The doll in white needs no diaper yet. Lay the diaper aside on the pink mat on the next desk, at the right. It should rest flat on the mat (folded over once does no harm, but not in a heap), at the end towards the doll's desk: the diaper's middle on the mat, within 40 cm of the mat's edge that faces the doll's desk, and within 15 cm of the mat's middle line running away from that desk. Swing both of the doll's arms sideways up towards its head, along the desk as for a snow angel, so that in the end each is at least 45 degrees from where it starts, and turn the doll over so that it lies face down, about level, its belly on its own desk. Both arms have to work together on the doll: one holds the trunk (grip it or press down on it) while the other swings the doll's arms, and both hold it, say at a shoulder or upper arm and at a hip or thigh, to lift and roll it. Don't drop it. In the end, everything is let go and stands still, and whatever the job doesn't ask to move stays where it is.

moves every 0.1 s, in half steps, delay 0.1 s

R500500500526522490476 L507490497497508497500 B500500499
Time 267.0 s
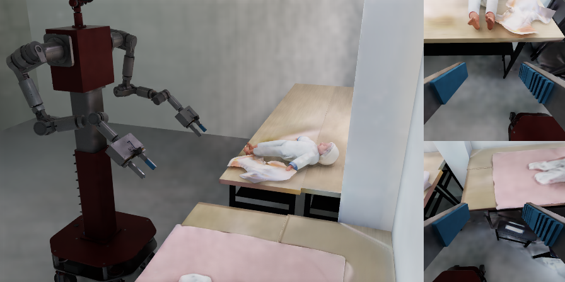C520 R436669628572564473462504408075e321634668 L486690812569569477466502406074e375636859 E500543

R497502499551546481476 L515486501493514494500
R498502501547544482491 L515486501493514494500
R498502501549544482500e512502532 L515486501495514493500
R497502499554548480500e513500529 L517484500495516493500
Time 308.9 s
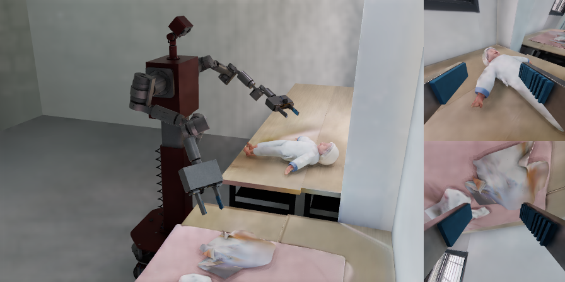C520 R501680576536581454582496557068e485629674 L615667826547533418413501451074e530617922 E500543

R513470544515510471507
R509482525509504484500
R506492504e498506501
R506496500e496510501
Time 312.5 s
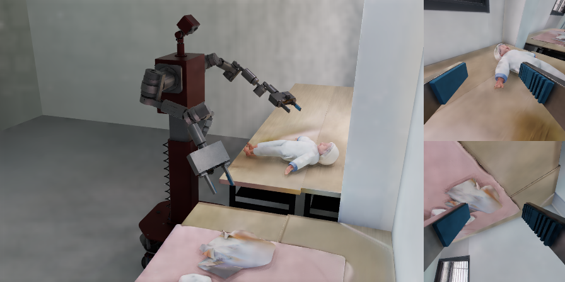C520 R511676606545579458583481553074e493630699 L623667850547533418413501451074e538617946 E500543

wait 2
R503504503502502499500e501500504
R515514512507504495500e502500506
R530528525516504490500e502500506
R543540538523506486500e502500506
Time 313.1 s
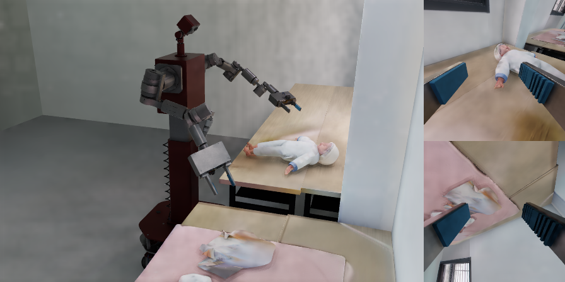C520 R514679609547579461583475549074e493630700 L623667850547533418413501451074e538617946 E500543

R556548550530510483500e503500509
R567556565538512480500e503500509
R575560582543512478500e502500512
R582560596550514478500e502500512
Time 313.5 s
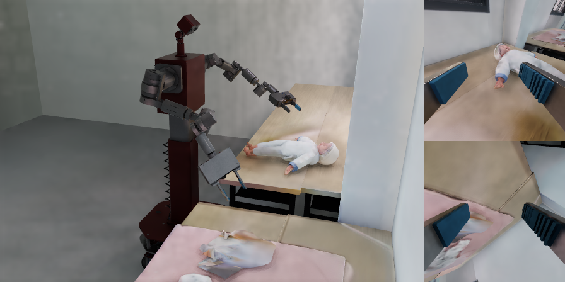C520 R528691623556580479581451531074e493630702 L623667850547533418413501451074e538617946 E500543

R587558609557516480500e502500512
R589552621561516481500e503500514
R594544635564516482500e503502516
R593534643567516485500e504502518
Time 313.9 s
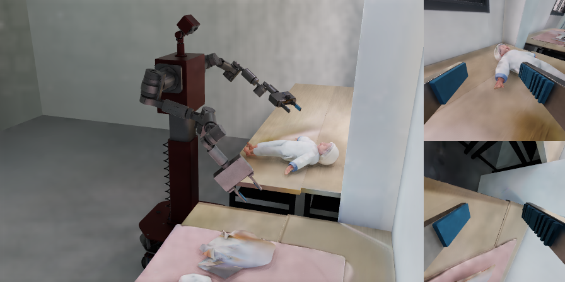C520 R547703649567574508574433493074e494630705 L623667850547533418413501451074e538617946 E500543

R586522648568516489500e503502516
R582510649569516493500e502502518
R576498649570514494500e502502516
R567486644569512497500e501502515
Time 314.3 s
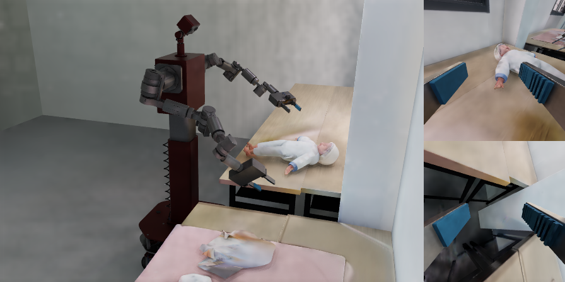C520 R565706682574558535567444450074e495631709 L623667850547533418413501451074e538617946 E500543

R560478636565510498500e501504515
R553470626561508500500e501502515
R546466613556504504500e500502513
R539464601550502504500e500502513
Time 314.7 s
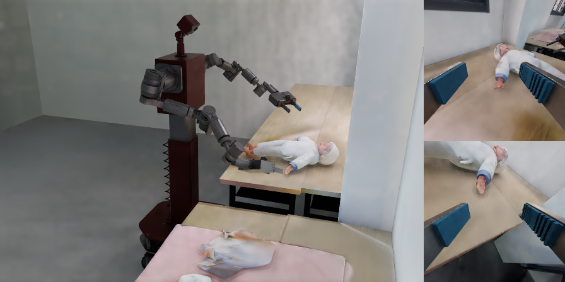C520 R577700710576537553563475427074e495632712 L623667850547533418413501451074e538617946 E500543

R528466581542502504500e502500512
R521468567535502503500e501500510
R517474547526502501500e501500508
R509486525513500502500e499500504
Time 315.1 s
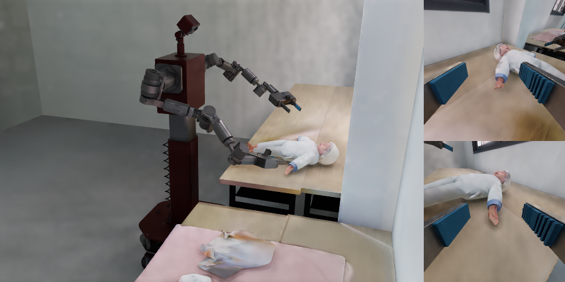C520 R582694725576523560562498422074e495632714 L623667850547533418413501451074e538617946 E500543

R503494509e501500502
hold
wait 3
R500504500 L498510494497502499500
R501508502 L499520490495506498500
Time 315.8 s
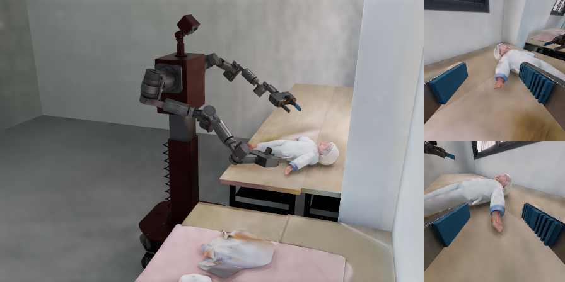C520 R583693727576522561563499422074e495633714 L623668850547532417413502451074e538618945 E500543

R503508501 L498524488496506499500
R503508501 L498526488497506499500
R501510502502500499500 L497524486495506498500
R503510501 L500524487495506498500
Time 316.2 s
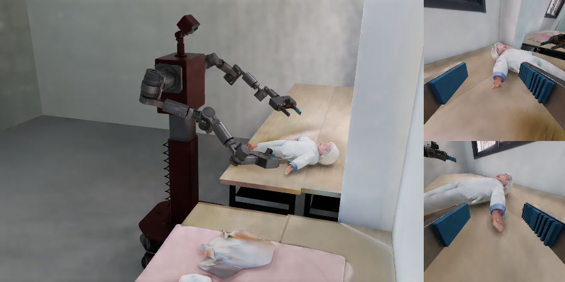C520 R583695727576522561563499422074e494634713 L623673848544529415411501455074e539623943 E500543

R502508499e499498485 L499514492
R500506500e502494487 L499516492498504501500
R501508502 L499522490496506499500e501534478
R503508501 L500524489495506498500e500540477
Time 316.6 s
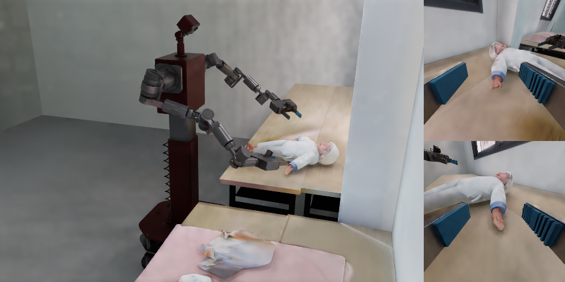C520 R584697727576521561563500422074e493635710 L623678846540526412409501459074e541629938 E500543

R501508502 L497524486495506498500
R501508502 L500524487497506499500
R503510501501500497500 L498522488497506499500
R502506499 L499512492
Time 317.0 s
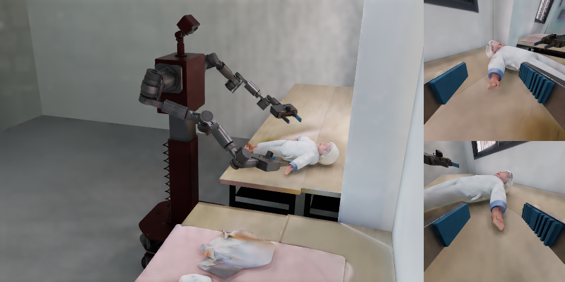C520 R585699728576520561563499422074e492637709 L623683844537523410407501463074e542635933 E500543

R500508500 L499514492497502499500
R501508502 L499522492496504499500
R501510502 L499526490496504499500
R501510502 L500524489497504499500
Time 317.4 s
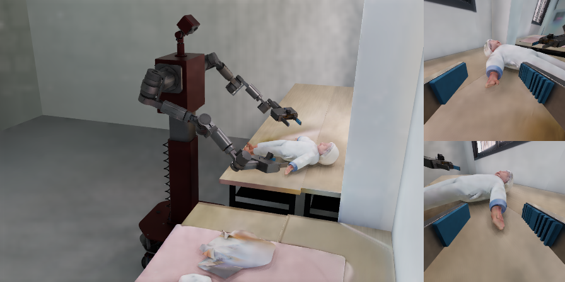C520 R585700728576520561563499422074e490640706 L623688842535520408406501465074e543639927 E500543

R501508502 L499520490
R502508499 L499518492497502499500e501522468
R502508499 L499516492e503522465
R500506500 L500516494
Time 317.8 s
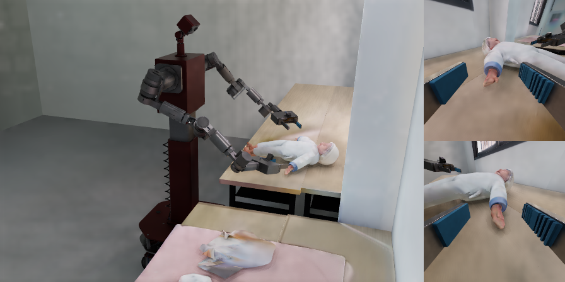C520 R585702728576520561563499422074e488643705 L623692841533519408406501466074e544642922 E500543

R501506502 L501514496
R501504502 L501514496
R500504500502500499500 L501512496e507506472
R500504500e478520480 L501510496
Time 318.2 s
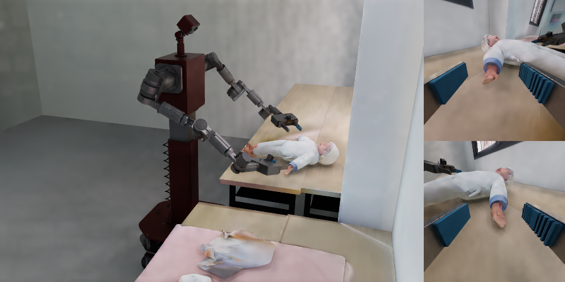C520 R586703729576519562563500422074e485645702 L623696840533519408406501466074e545645917 E500543

R500504500 L499508498
R499506498 L499508498
L499508498e509502471
R500502500 L501506496e509502471
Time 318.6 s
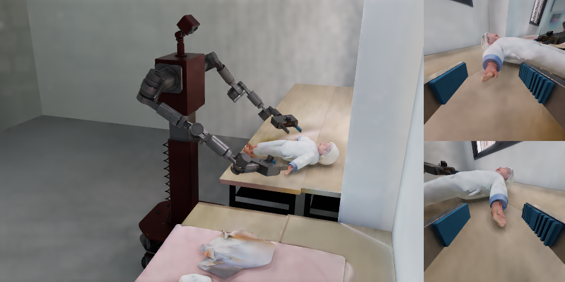C520 R585704729577519561563500422074e482648700 L623698839533519408406501466074e545646914 E500543

R501502502 L501506497e509500471
R501504502 L499506498e510500469
L499504498e505506485
R504500501 L501504496e506504487
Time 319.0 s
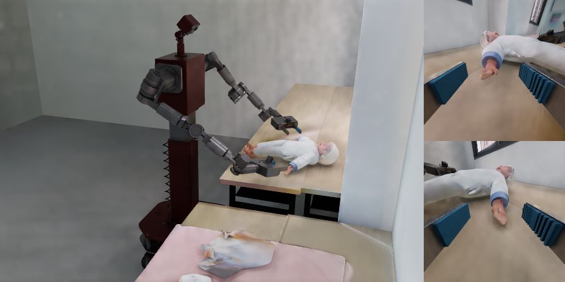C520 R585705729576519561563500422074e481649699 L623699839533519408406501466074e546646910 E500543

R504502499e496510501 L501504497
Re496512501 L501504496e507504485
R502504499 L499508498e512502466
L503508501e515496459
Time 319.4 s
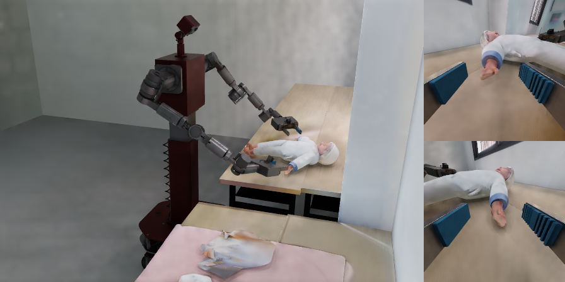C520 R585705729576519562563500422074e481650699 L623700839533519408406501466074e547647908 E500543

R499504503e498504505 L501502496
L503500497
hold
hold
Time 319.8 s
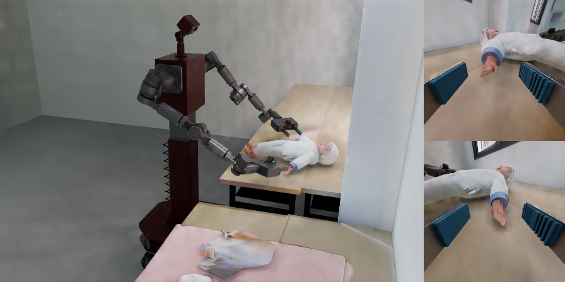C520 R585706729576519562563500422074e481650698 L623702838534519408406501466074e548647903 E500543

hold
hold
hold
hold
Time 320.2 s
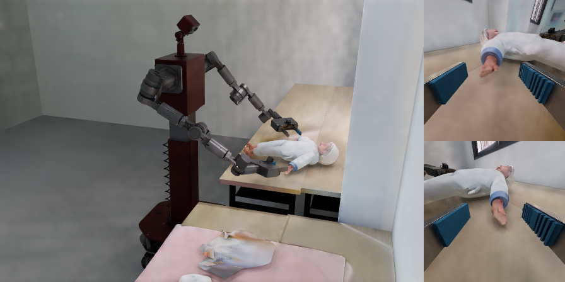C520 R585706729576519562563500422074e481650698 L623702838534519408406501466074e548647903 E500543

hold
L506498500500498500500e495502510
L519498500500492500500e485510529
L525492500499488498500e478514541
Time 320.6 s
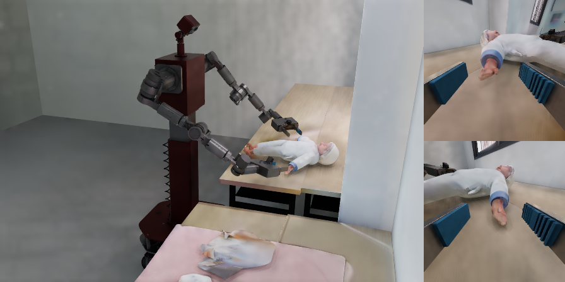C520 R585706729576519562563500422074e481650698 L624701837535518408406501465074e547647904 E500543

L518494504500490500500e477514538
L506498504e491506516
hold
hold
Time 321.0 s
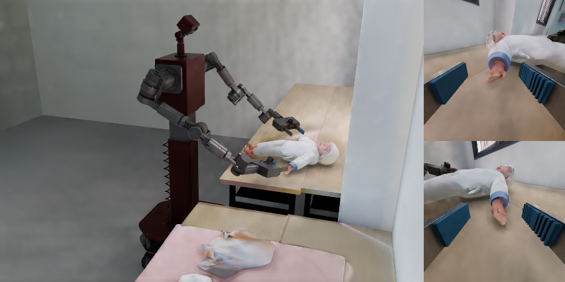C520 R586706729576519562563500422074e481650698 L627700837539518410408501460074e544649910 E500543

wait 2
R511504502
R523510505499502498500
R525514506 L500504500
R519510506 L501504502
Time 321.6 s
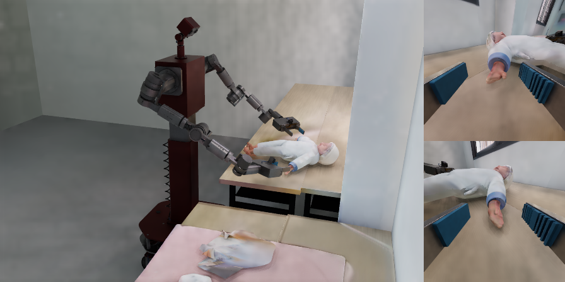C520 R589707730577519561562499422074e483652699 L627700836539518410408501461074e543652914 E500543

R520506508e504524505 L500502506
R521506512 L501494504
R524510513 L500494500
R519508510 L498494501
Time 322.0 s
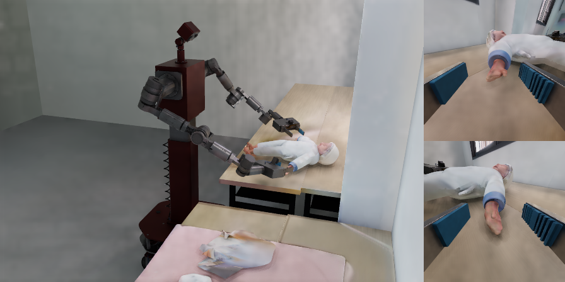C520 R594708732577519561562499421074e484656700 L627701837539518410408501460074e542657918 E500543

R517504513 L499498492
R520502516 L503498480
R523504517e505528513 L505504477500502500500
R515504512e501518510 L502500482
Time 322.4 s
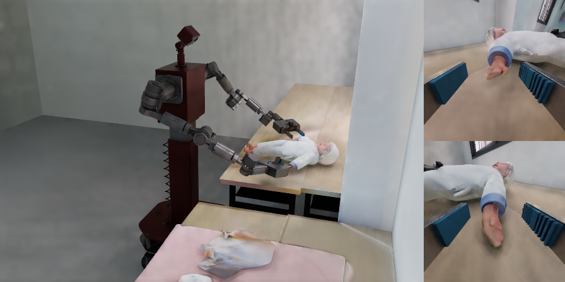C520 R598708735577518561562499421074e487658701 L628704835539519410408501460074e542661919 E500543

R515504514 L502498480
R520504516 L504494475500502500500e508512499
R523504517 L505496473e510514499
R515506514e501518510 L503492480
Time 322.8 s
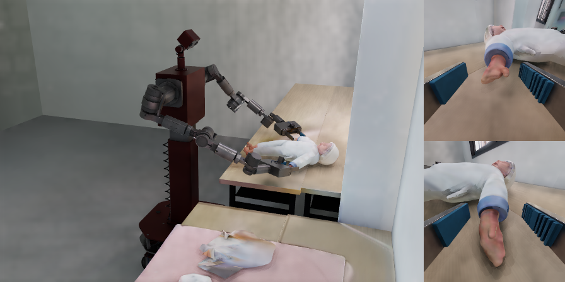C520 R602709738577519561562499422074e489661703 L629706831538519410408502461074e544664918 E500543

R517502513e500524513 L501492478
R519504517 L503490473
R519508517 L505492477
R517504513 L502488480
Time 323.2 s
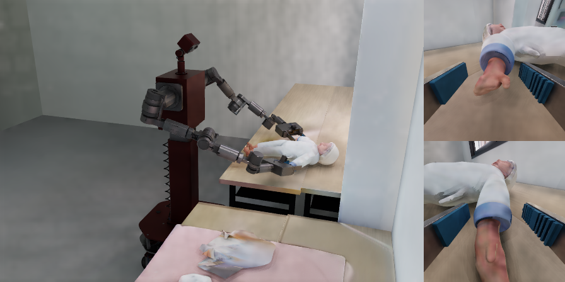C520 R606709741577518561562499421074e491664705 L630706825538519409408501462074e546668917 E500543

R509502507 L499490479
Re494514506 L500490481
Re492512507 L501488485
L501486485
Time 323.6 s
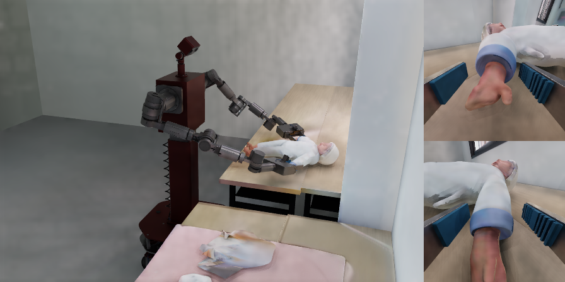C520 R607709742577519561562499422074e492666706 L631706822538519409408501462074e547669916 E500543

L499486485
L500488487
L499488492
L499488492
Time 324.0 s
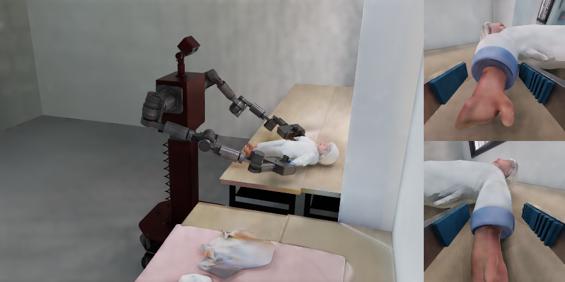C520 R607709742577519561562499422074e491667706 L632706819538519409408501462074e548670913 E500543

L499488492
L499486492
L498488494
L498488494
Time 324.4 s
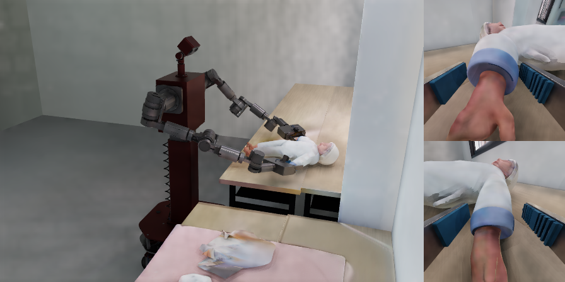C520 R607709742577519561562499422074e491667706 L632707818538519409408501462074e548670912 E500543

L497488492
L500488494
Re494510506 L500488494
Re494510506 L500486494
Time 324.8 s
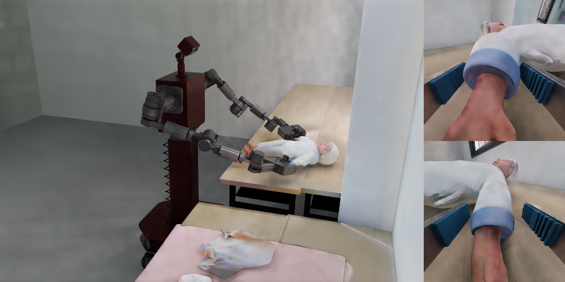C520 R607709742577519561562499421074e491667706 L632707816538519410408501462074e548670911 E500543

R498504501 L498486494
L498488494
L500488494
L500488494
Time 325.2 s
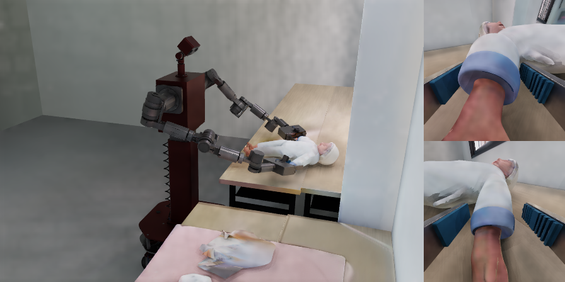C520 R607709742577519561562499422074e491668707 L632707815538519409408501462074e549670910 E500543

R499502498501502502460 L499488496498500501460
R500500500500502500460 L498488501498500501460
R501504502500500500460e506490498 L499488503500500500460
R500500500500500500460e507486495 L498486501500500500460
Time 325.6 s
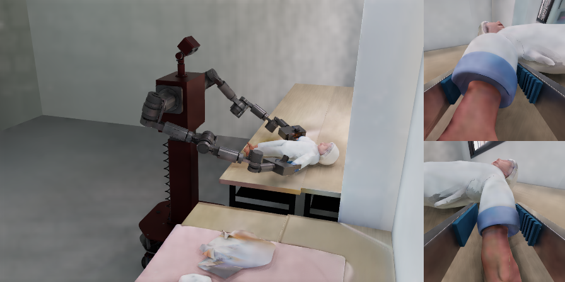C520 R607710742577519560561500421049e490669707 L633707814537519409407501462060e549670909 E500543

R503494497502500499460 L498486501498500501460
R498504501500500500460 L498492501498500501460
Re496508508 L498496501
R497508499e498504505
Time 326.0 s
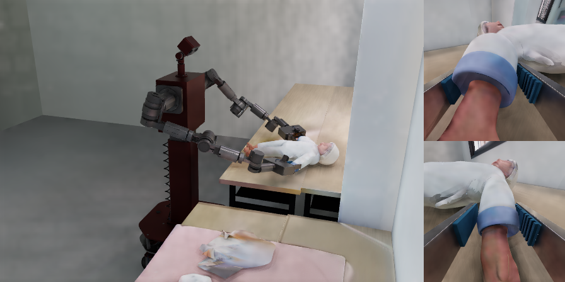C520 R607709742577518560562500421049e491668706 L632706814537520409407502462060e549669910 E500543

R500504500
hold
hold
hold
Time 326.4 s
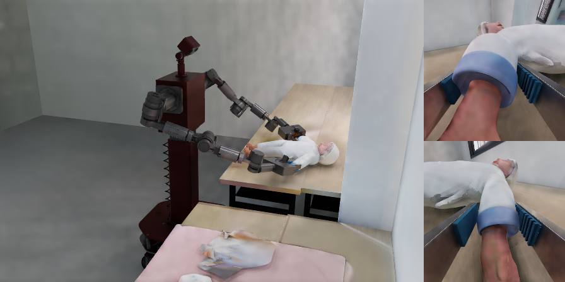C520 R607709742577519560562500421049e490669707 L632706814537520409407502462060e549670910 E500543

hold
R493460498496498489490 L491460499495500487490
R486422496490498476490 L485420499493502475490
R477420500486496473490 L480412498494502470490
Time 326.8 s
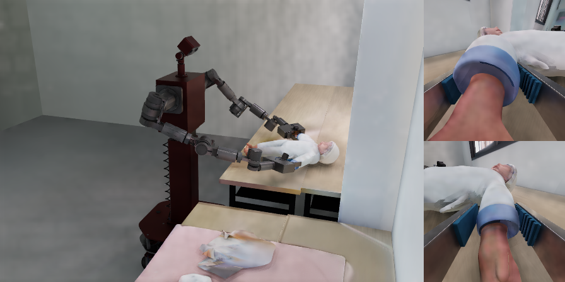C520 R606703741578516560562494421048e487673707 L631700813538515409407507463059e547670913 E500543

R476426493486496473490 L478418499493502468490
R480424490486496471490 L478420499493504468490
R480424490486496473490 L478424497495502468490
R476424487484496474490 L475426494497502467490
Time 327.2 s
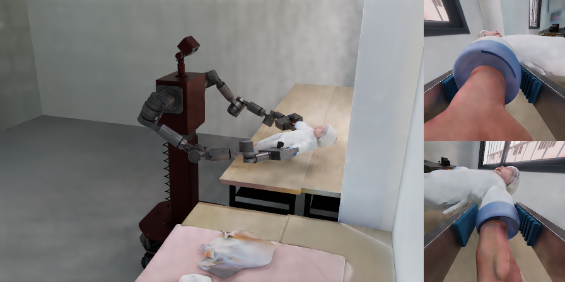C520 R601683740578504562560470426048e479681704 L625679812538499407411528464059e543672918 E500543

R474426486483496474490e482506468 L470428494497504467490
R484458491490498484490e489502474 L482456498497502480490
R497490497 L496490501
hold
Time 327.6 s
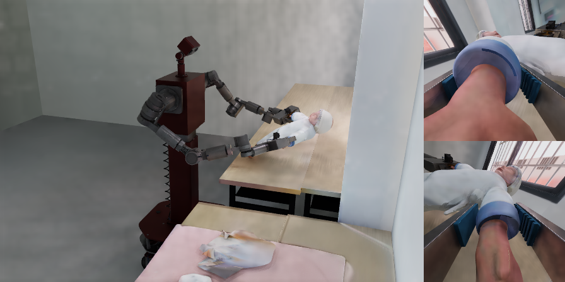C520 R598674739577500564558457430047e476682700 L621670812535492407415540465058e541674920 E500543

hold
hold
R486464490492498488490 L486466496500502483490
R473426482481496475490 L470432492501504468490
R469418479477498472490 L467422490500502464490
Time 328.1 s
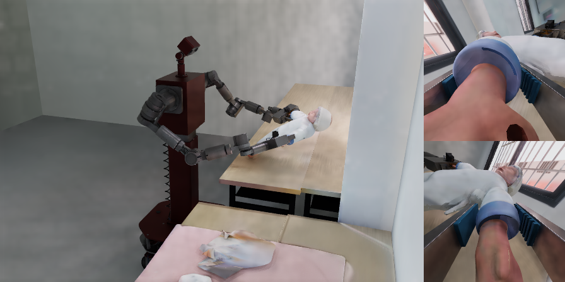C520 R595666737576497565554447435047e476682698 L618662811532488406420550466058e541674920 E500543

R472426480478498474490 L471432489500500464490
R476430479476500473490 L476436487502500463490
R481434477477500472490 L480440486502500463490
R491440475478500474490 L488446483499496462490
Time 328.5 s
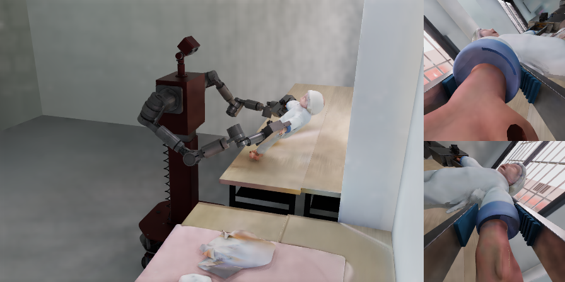C520 R590651733574493567541425448047e475680693 L612648808527480406436570467058e541675918 E500543

R498442471478502474490 L495450479499494462490
R504446469480504473490 L496454476500492464490
R506450468482504472490 L495456474498490465490
R506454468483504474490 L495460474499488466490
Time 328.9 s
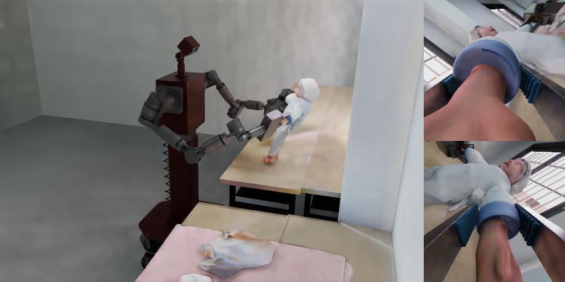C520 R590639727573489568521410462047e478675690 L610638802525472407459584464058e542677912 E500543

R508456470483504474490 L496462476499486466490
R508464474486504471490 L497470480498486465490
R507470477488504470490 L500480481496488463490
R505488485488502470490 L502494489494492464490
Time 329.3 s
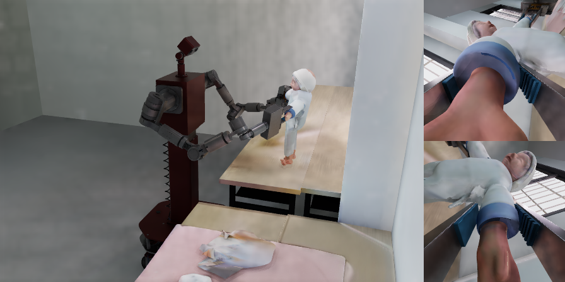C520 R592632721572482567499403475047e481672690 L610632798526464410486590460058e541681902 E500543

R504496492489502470490 L505504496496494463490
R501512497490502472490 L500516500496496465490
R496518501489502474490 L497522503494496466490
R496514501495500485490 L498518501497498480490
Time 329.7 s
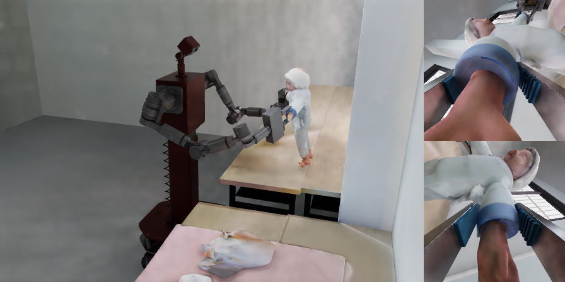C520 R592634720568472568475404486047e483671692 L610635797517455413511589456058e540683893 E500543

R494514502495500487490 L499516503498498482490
R492520503492500482490 L495522504498496475490
R492522501493500481490 L493526505497496473490
R488518502492498484490 L489520506498498475490
